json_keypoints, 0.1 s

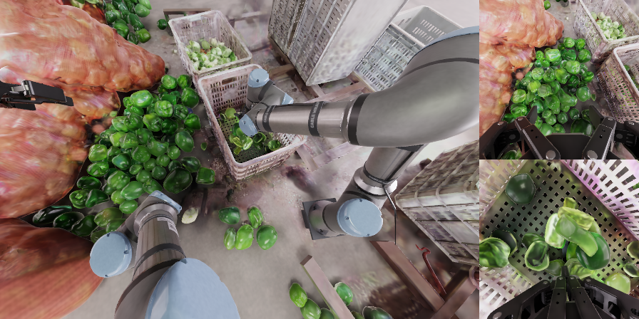R 526 -123 142, 1 0 -100, 51 86 0, 1. L 374 444 543, 49 -1 -87, 2 -100 2, 88. Camera 47 22 861, 36 -7 -93, -13 -99 3
{"right": {"points": [524.9, -122.9, 262.1, 520.2, -132.0, 142.1, 530.9, -113.7, 142.1]}, "left": {"points": [315.5, 445.6, 648.2, 374.9, 390.7, 544.5, 372.8, 498.2, 542.2]}}

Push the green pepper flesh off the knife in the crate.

{"right": {"points": [520.6, -123.3, 198.8, 516.2, -131.8, 78.7, 526.4, -114.6, 78.8]}}
